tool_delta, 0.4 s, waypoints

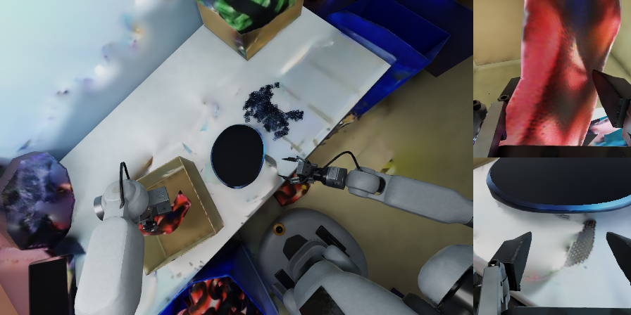R 104 838 91, -82 52 24, 28 0 96, 71. L -382 706 -113, -24 92 -31, 43 -19 -88, 54. Camera 932, -10 98 16, 99 11 0

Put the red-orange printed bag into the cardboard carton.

R500500500500500500499 L535479587500500502461
